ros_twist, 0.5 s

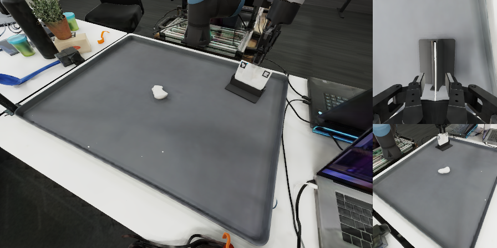R 274 337 123, 26 -6 -96, -93 24 -26, 34. Camera 836 313 412, -54 -24 -81, -42 91 2

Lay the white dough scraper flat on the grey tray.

twist: {linear: {x: 0.009, y: 0.000, z: -0.027}, angular: {x: 0.00, y: 0.00, z: 0.00}}
gripper: {position: 0.000}
